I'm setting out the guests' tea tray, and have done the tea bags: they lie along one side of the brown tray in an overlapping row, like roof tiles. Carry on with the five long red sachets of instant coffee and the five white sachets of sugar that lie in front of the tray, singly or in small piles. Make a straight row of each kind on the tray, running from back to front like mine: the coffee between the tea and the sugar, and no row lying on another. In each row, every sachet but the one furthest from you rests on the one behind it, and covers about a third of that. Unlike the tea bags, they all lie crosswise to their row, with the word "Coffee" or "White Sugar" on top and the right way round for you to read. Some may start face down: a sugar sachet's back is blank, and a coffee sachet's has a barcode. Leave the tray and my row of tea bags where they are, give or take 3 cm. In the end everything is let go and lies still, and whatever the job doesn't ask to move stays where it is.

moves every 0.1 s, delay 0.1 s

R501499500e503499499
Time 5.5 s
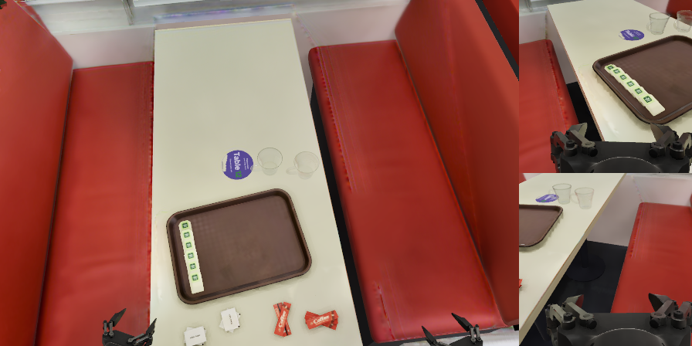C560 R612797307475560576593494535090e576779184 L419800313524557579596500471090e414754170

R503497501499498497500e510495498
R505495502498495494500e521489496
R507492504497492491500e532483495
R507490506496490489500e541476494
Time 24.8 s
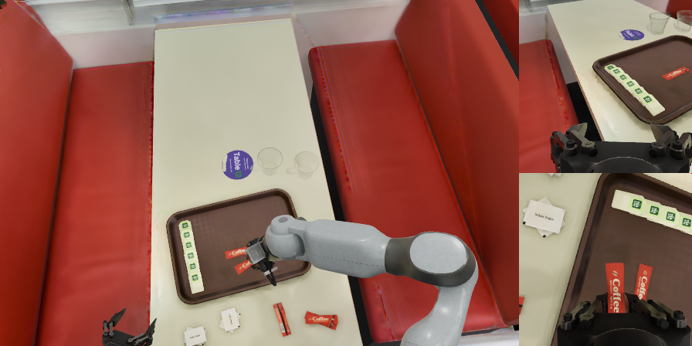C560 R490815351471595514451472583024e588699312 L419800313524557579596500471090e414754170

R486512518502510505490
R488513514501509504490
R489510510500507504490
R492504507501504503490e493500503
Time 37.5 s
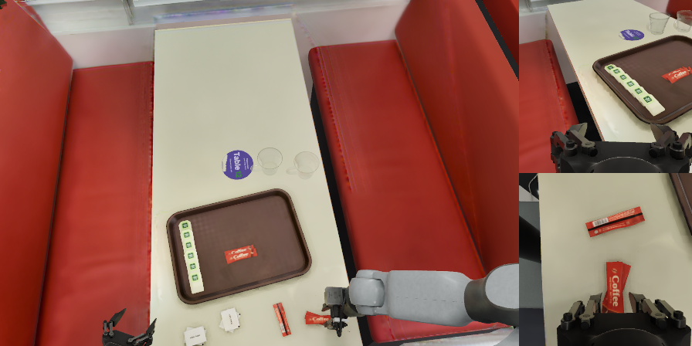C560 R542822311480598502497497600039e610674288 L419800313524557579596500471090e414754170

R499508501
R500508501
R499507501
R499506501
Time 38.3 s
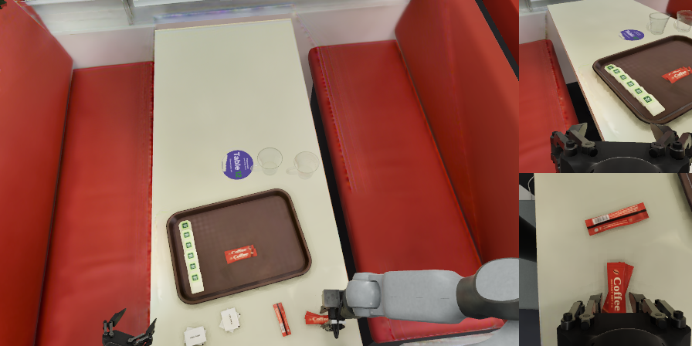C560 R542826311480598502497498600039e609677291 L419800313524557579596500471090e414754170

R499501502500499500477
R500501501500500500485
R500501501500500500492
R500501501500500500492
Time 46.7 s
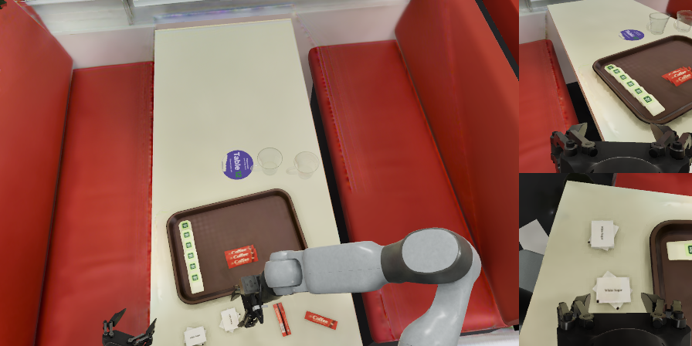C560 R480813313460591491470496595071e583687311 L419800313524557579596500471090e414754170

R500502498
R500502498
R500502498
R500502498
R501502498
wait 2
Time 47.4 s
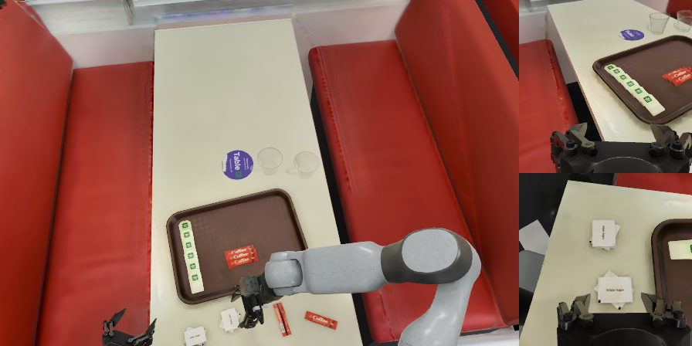C560 R480814313460591491470496595071e583688312 L419800313524557579596500471090e414754170

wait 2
R494510499
R490517499
R489518497
R491515499
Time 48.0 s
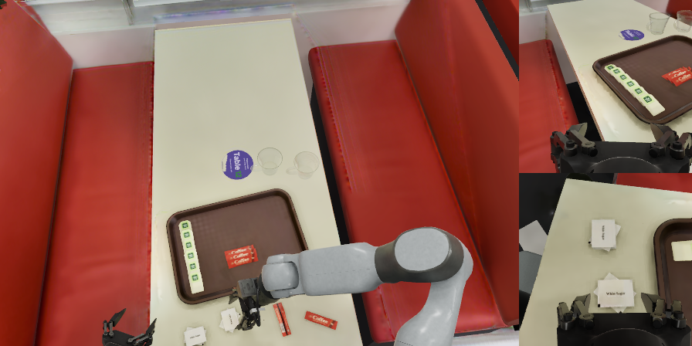C560 R478818312460591491470496595071e581691313 L419800313524557579596500471090e414754170

R493512499
R497510500
R499509501
R500508502
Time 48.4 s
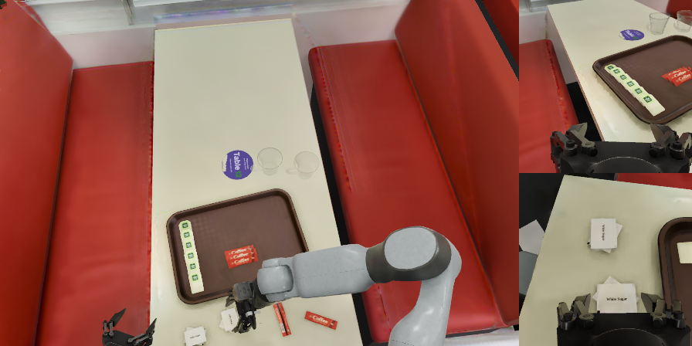C560 R476823311460591490470497595071e578695315 L419800313524557579596500471090e414754170

R500506501e503510501
R500506501e503510500
R499505501
R500504502
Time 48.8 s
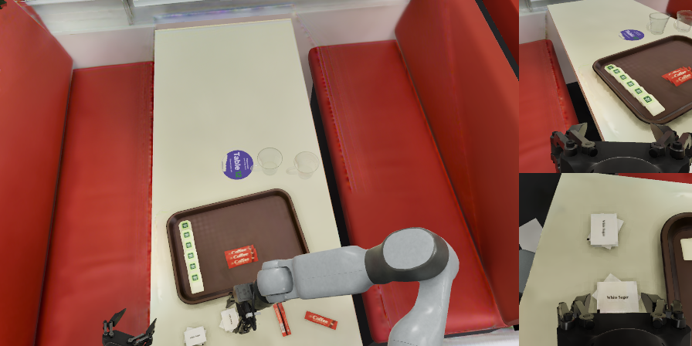C560 R476825311460591490470497595071e578698315 L419800313524557579596500471090e414754170

R499503502
R500502502500499500477
R500501502500499500477
R500500502500500500484
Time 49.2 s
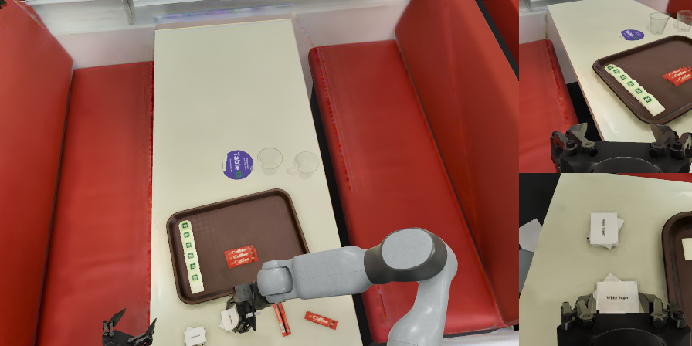C560 R476826311460591490469497595061e578698315 L419800313524557579596500471090e414754170

R500500501500500500493
R500500501500500500493
R500500501500500500493
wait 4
R500486501500507498460
R500472501499513496490
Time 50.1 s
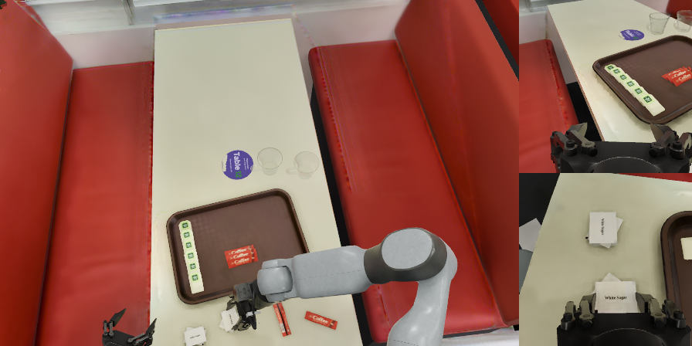C560 R476826312460591491471497596056e578698315 L419800313524557579596500471090e414754170

R502467512500515496490
R506473524500517496490
R510482532500519497490e497474495
R511487535501519497490e491471496
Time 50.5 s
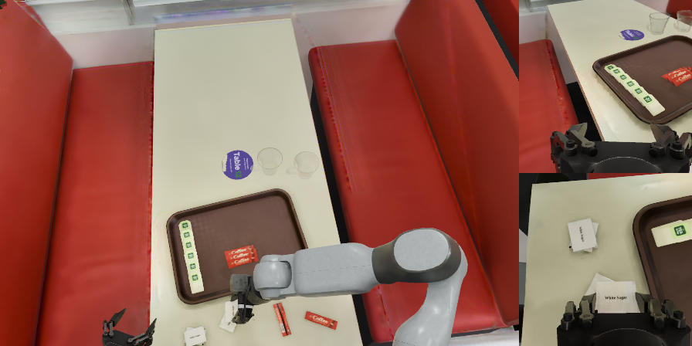C560 R477816317465594497495501600056e581693314 L419800313524557579596500471090e414754170

R511494526502510496490
R509495524501510497490
R513497529500516497490e491484498
R508496524501511499490e487479498
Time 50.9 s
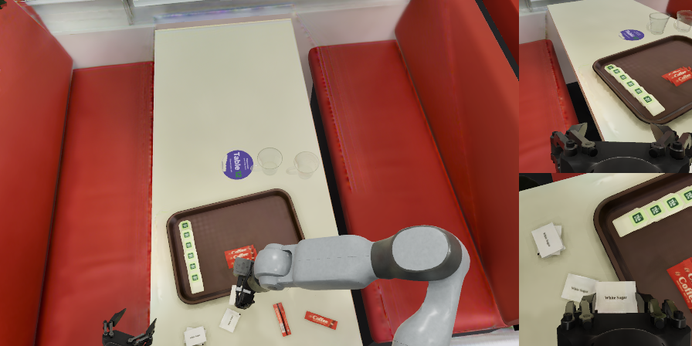C560 R481814328469595504516501599056e579686313 L419800313524557579596500471090e414754170

R511497525502511497490
R513497530501516497490
R508497523501511499490
R507498523502511499490e491490499
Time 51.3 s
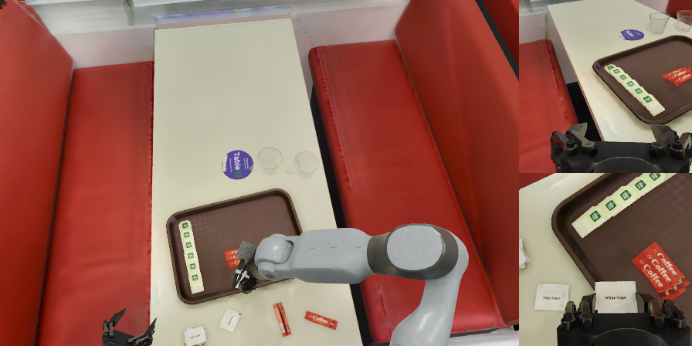C560 R484813339474596511534499594056e575682312 L419800313524557579596500471090e414754170

R511500529501516499490e489490500
R510498524502511498490
R510499525502512499490
R512500529502516500490
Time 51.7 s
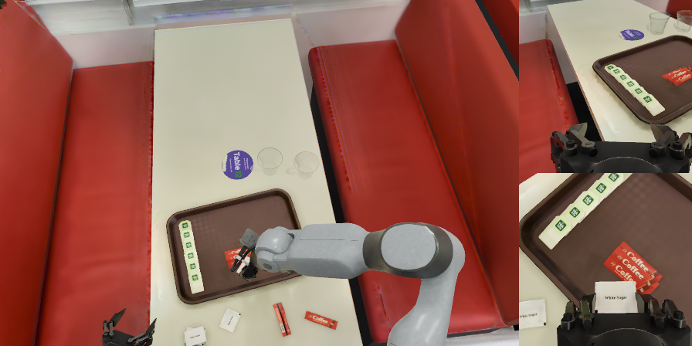C560 R487813349477596517551497586056e573680312 L419800313524557579596500471090e414754170

R508500522501511500490
R508501521501511500490e497502502
R511502529502516501490e497505503
R509502521502511500490
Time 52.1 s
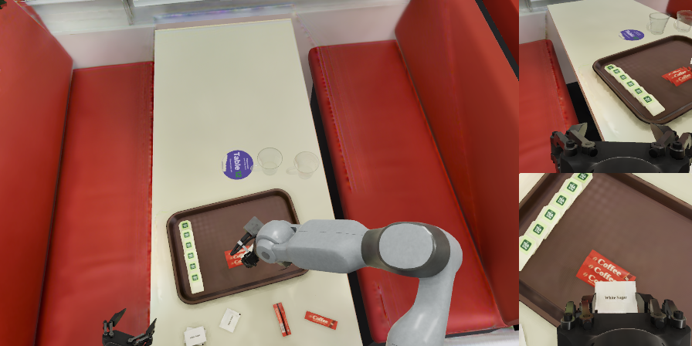C560 R491813360481595523567495574056e573682313 L419800313524557579596500471090e414754170

R510504520502511500490
R511505528502516501490
R508504521501511501490
R507505520502511502490
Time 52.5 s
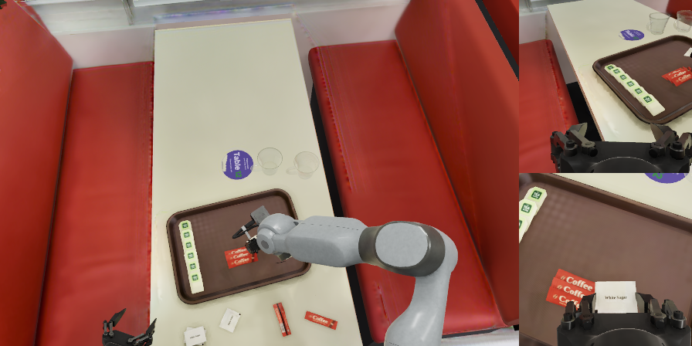C560 R495815370485594529580494560056e572685314 L419800313524557579596500471090e414754170

R509506526503516503490e506521504
R508506519502511501490e507520503
R505510514501510502490
R505512515502511503490
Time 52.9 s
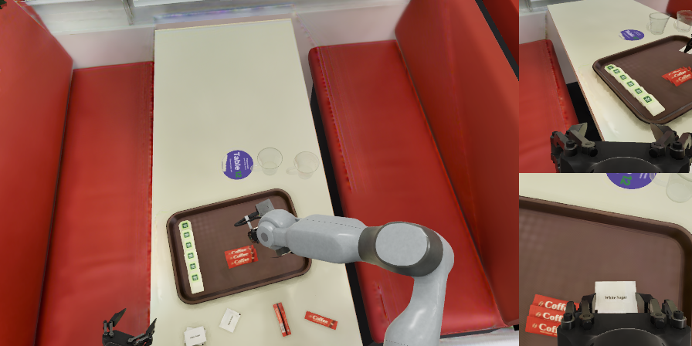C560 R498817379488593535589494545056e573691315 L419800313524557579596500471090e414754170

R506513514502510502490
R503509508501507501490e506521502
R500509503501505501490e508522501
R499511499500504502490
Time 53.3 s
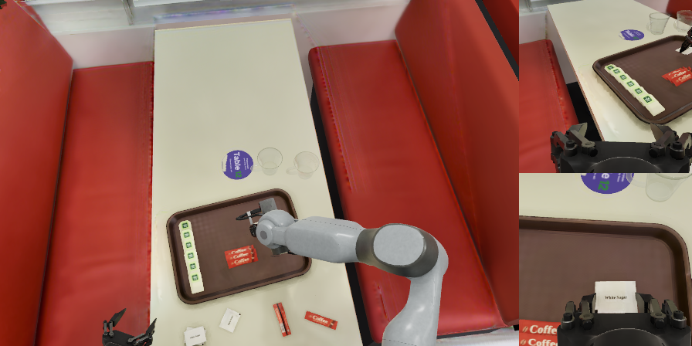C560 R499821385491591539594495533056e574697317 L419800313524557579596500471090e414754170

R501511498500503501490
R501507500500503501490
R500506500e505513500
R500505500501502500490e506514499
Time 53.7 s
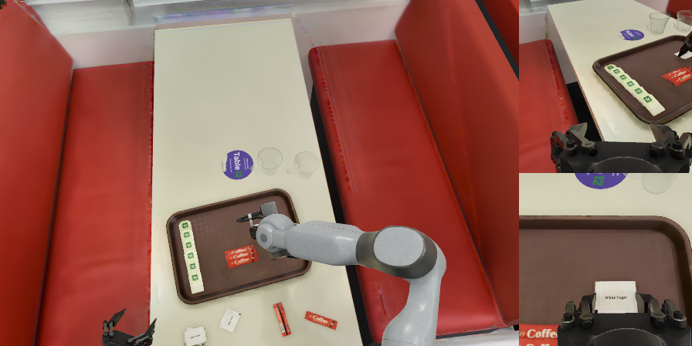C560 R499824385491591540595496530056e575702317 L419800313524557579596500471090e414754170

R500506499
R499506498500502501490
R499504499
R500502499
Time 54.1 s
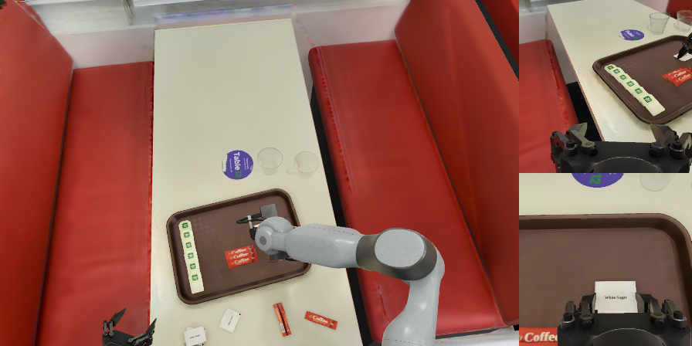C560 R499826385492591541596497527056e576706317 L419800313524557579596500471090e414754170

Re503505499
Re503505499
hold
hold
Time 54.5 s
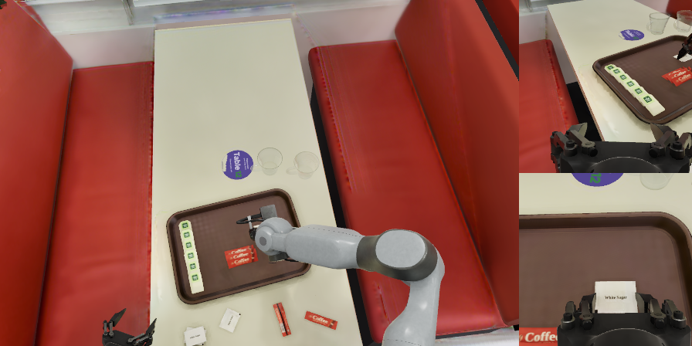C560 R499827385492591541596497527056e576707317 L419800313524557579596500471090e414754170

hold
R501500500500500500514
R500500500500500500513
R500500500500500500511
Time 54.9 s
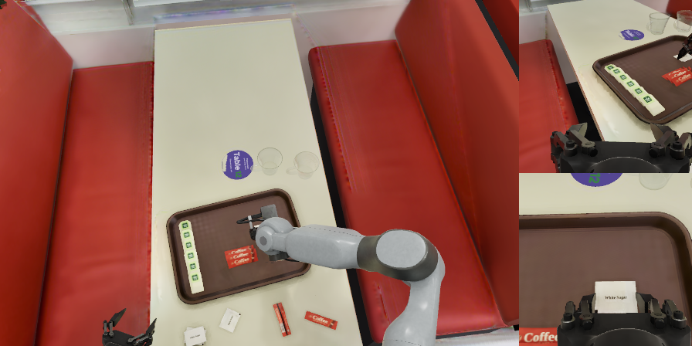C560 R499827385492591541596497527061e576707317 L419800313524557579596500471090e414754170

hold
hold
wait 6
R500487500498495498500
R500474500497490497500
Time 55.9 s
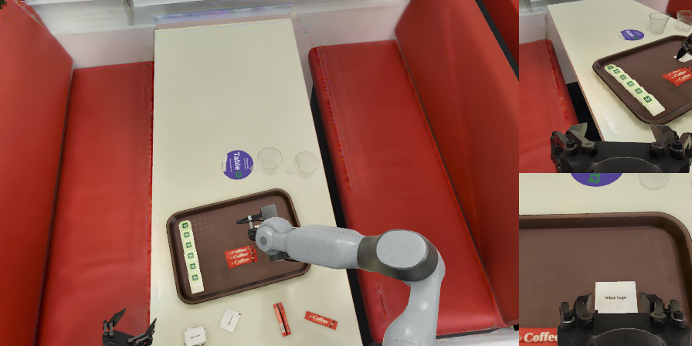C560 R499826384492591540596496528067e577706316 L419800313524557579596500471090e414754170

R506469495499490498472
R514475482499491498472
R518483474498491497481
R520487474498491497495
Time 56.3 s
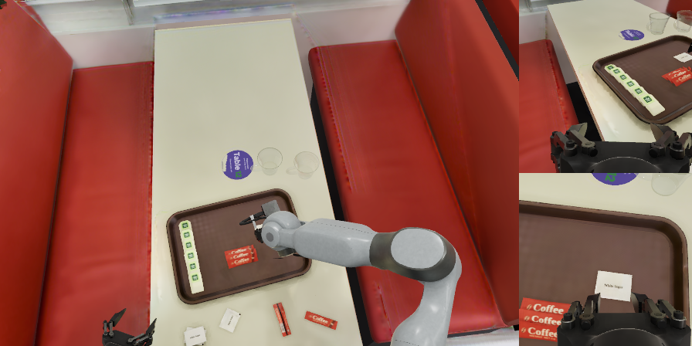C560 R502817378490593535590494542042e582699314 L419800313524557579596500471090e414754170

R520491472498491498500
R521493470498491498500
R514495482498495499500e507480492
R514496483498495499500e504477492
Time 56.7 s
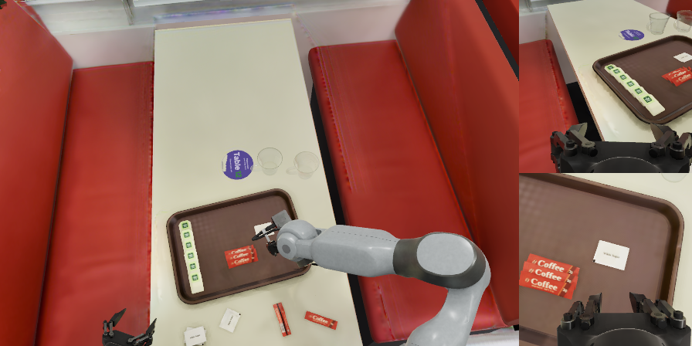C560 R510814367488594531584493554040e591692309 L419800313524557579596500471090e414754170

R518495477499491497500
R521496469498490497500
R514497481499495499500
R514497482499495500500e503479490
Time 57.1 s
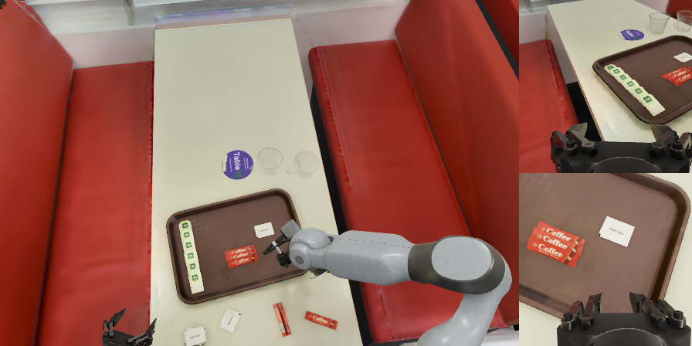C560 R516813357488595527577492563040e595685305 L419800313524557579596500471090e414754170

R517498475498492499500e503474487
R523497471498490497500
R514497482499495499500
R514498481499495499500e502482490
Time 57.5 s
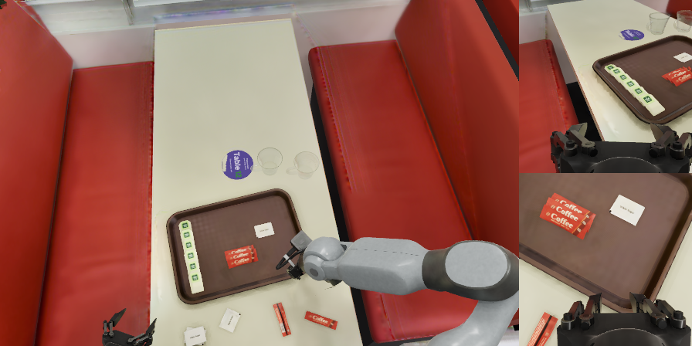C560 R522813347486596523570492571040e598678300 L419800313524557579596500471090e414754170

R517499475499492499500e501478487
R522499469498490498500
R514499481499495499500
R513499482499495499500e500485490
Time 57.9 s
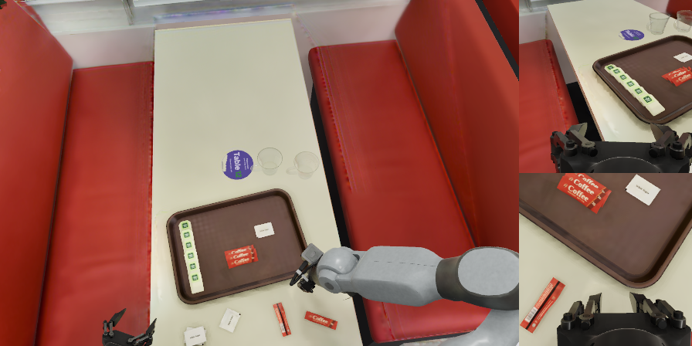C560 R529813338485597520561493579040e601672295 L419800313524557579596500471090e414754170

R516499475499492499500e501481487
R522500469498491499500
R514500481498495500500
R514500482499495500500e501488490
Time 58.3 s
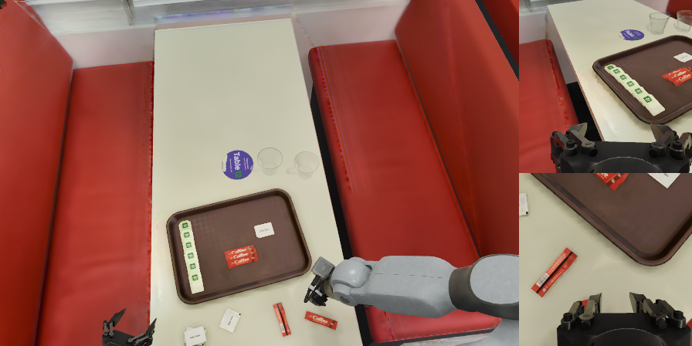C560 R535813328484597516552494585040e603668290 L419800313524557579596500471090e414754170

R516501475499491500500e501485487
R520502470498491499500
R514500481499495499500
R510502485499497500500
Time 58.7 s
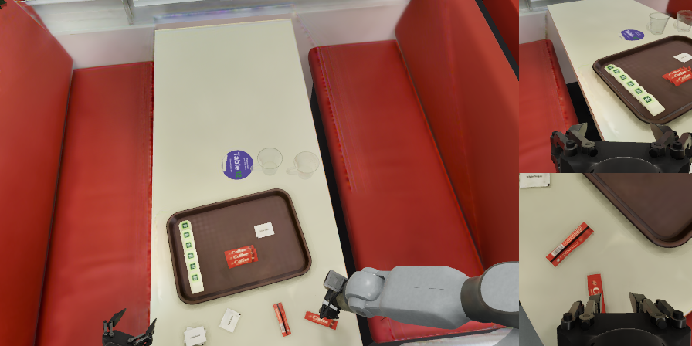C560 R542814319483598513542495591040e605664286 L419800313524557579596500471090e414754170

R509504486499496500500
R509504485499496500500
R507503488499497500500
R506502490499498500500
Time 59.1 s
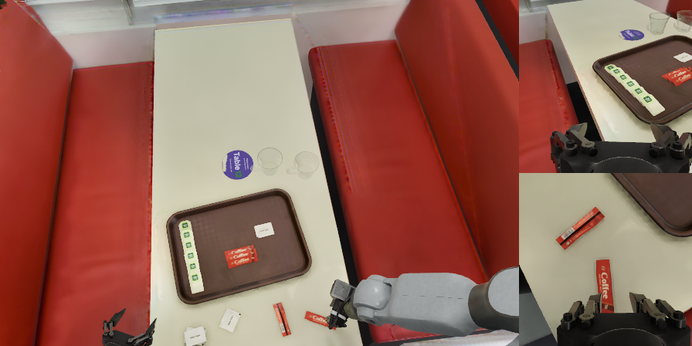C560 R545815313482598511537496593040e606664284 L419800313524557579596500471090e414754170

R505502493499498500500
R504501494499498500500
R503501496
R503501496500499501500
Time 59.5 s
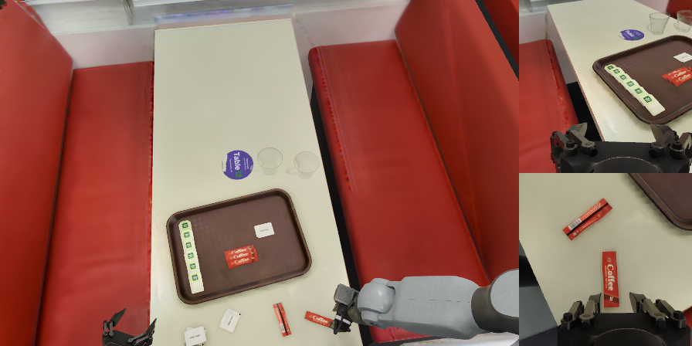C560 R547816310482598509534497594040e607663283 L419800313524557579596500471090e414754170

R503501495
R503501495500499500500
R502500496
R501500498
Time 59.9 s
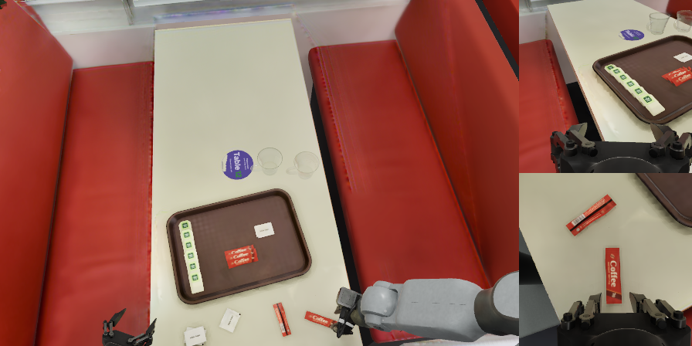C560 R548817309482598509532497595040e608664282 L419800313524557579596500471090e414754170

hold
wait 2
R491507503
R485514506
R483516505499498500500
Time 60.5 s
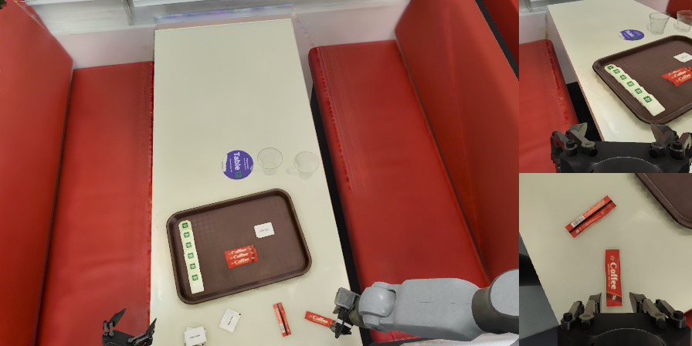C560 R546818310482598510533497594040e607665284 L419800313524557579596500471090e414754170

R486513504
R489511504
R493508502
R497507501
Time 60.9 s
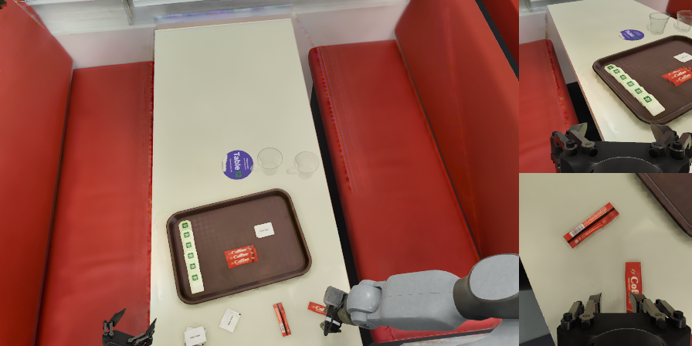C560 R541823311482598509531497595040e604670291 L419800313524557579596500471090e414754170

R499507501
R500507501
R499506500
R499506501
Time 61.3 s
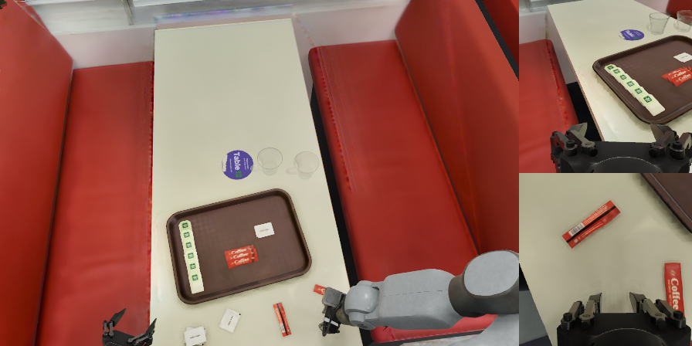C560 R541826311482598508531498595040e603672293 L419800313524557579596500471090e414754170

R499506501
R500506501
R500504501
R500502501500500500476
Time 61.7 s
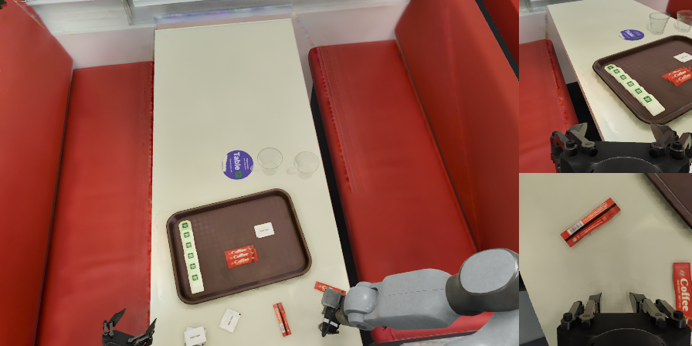C560 R541828311482598508531498595040e602673295 L419800313524557579596500471090e414754170

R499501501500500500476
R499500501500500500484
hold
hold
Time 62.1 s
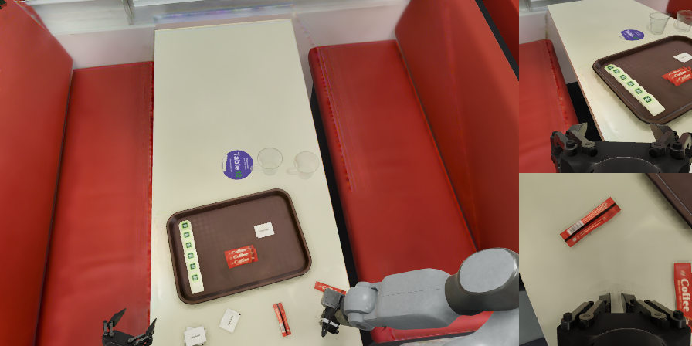C560 R541828311482598508531498595017e602674295 L419800313524557579596500471090e414754170

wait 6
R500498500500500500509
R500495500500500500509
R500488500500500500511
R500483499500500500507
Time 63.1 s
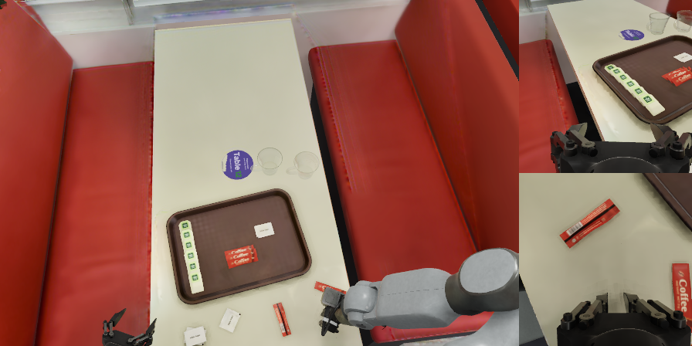C560 R541827311482598508531498595025e603672293 L419800313524557579596500471090e414754170

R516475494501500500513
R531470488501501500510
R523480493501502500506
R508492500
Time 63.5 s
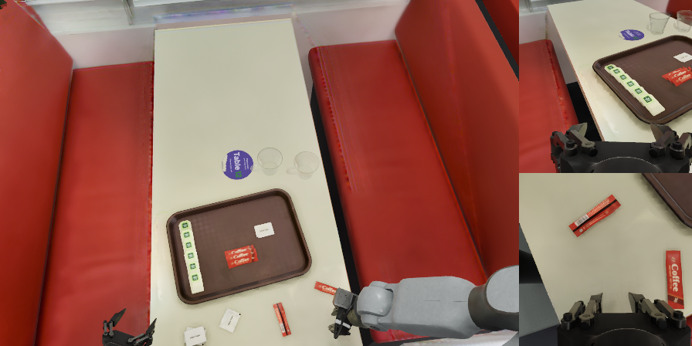C560 R547818309482598508531498595038e607665284 L419800313524557579596500471090e414754170

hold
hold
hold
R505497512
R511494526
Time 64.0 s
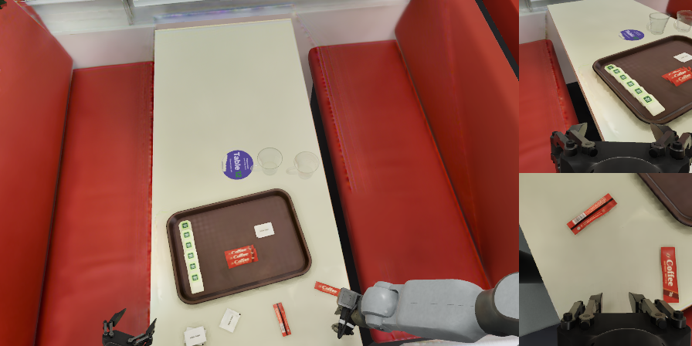C560 R549817309482598508532498595038e608663282 L419800313524557579596500471090e414754170

R512494528
R510495526
R509496525
R510497526
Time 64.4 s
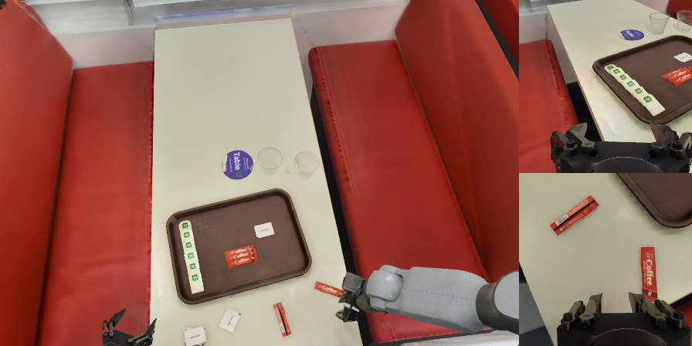C560 R552815318481598508532498595038e607662282 L419800313524557579596500471090e414754170

R506499516
R505502512
R504504511
R504505511
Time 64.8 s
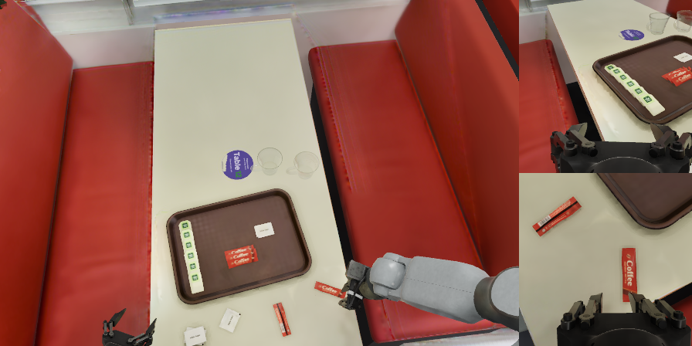C560 R555814325482598509532497595038e606663283 L419800313524557579596500471090e414754170

R503504509
R503503507
R502503506
R501503505
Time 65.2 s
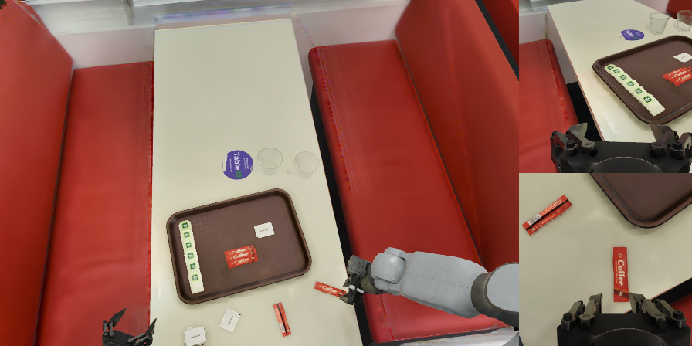C560 R556816328482598509532497595038e606664285 L419800313524557579596500471090e414754170

R501503505
R502502505
R502502505
R501501503
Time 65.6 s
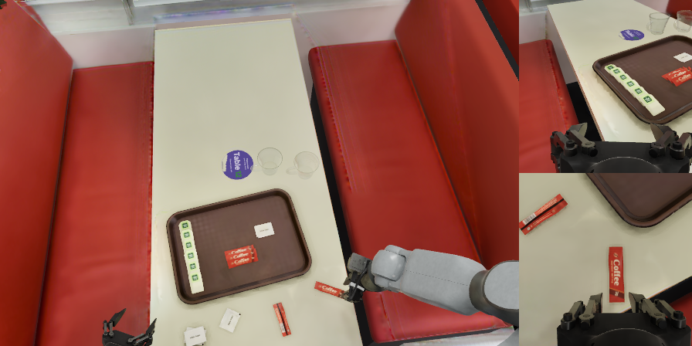C560 R557816330482598509532497595038e606665286 L419800313524557579596500471090e414754170

hold
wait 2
R491509504
R484515507
R483517505
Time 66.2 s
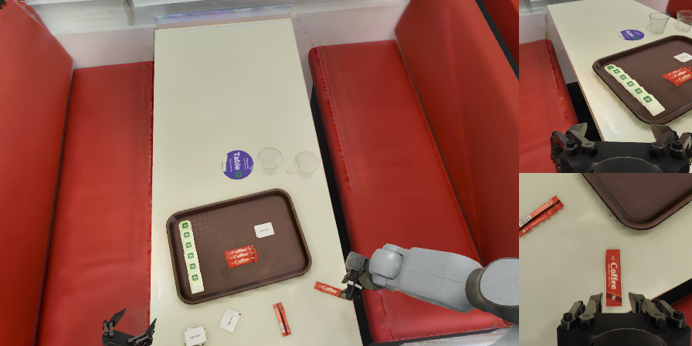C560 R555818331482598510532497595038e605666288 L419800313524557579596500471090e414754170

R487514504
R490511503
R493507502
R497507501
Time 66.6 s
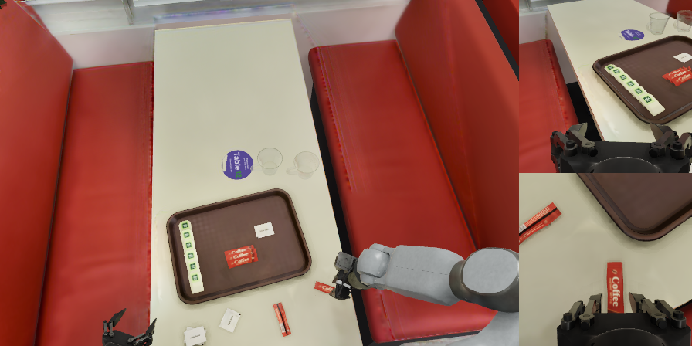C560 R550823333482598509532497595038e601671294 L419800313524557579596500471090e414754170

R500508501
R500508500
R500506500
R500506500
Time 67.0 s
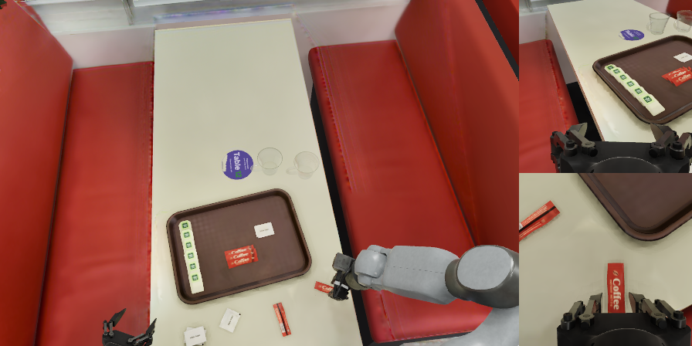C560 R549826333482598509532497595038e601673295 L419800313524557579596500471090e414754170

R500506501
R500506501
R500504501
R500502501500500500478
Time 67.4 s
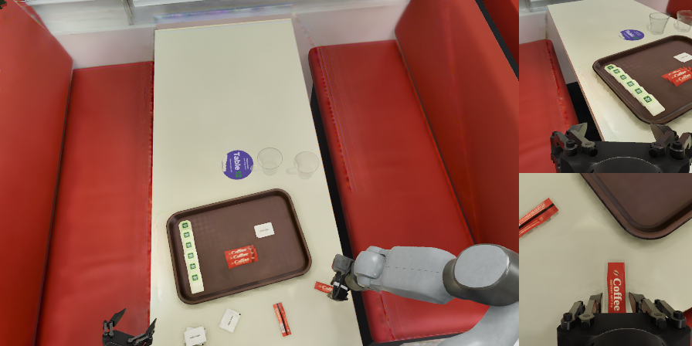C560 R549828333482598509532497595038e600674296 L419800313524557579596500471090e414754170

R500500501500500500478
R500500500500500500485
R500500500500500500492
R500500500500500500493
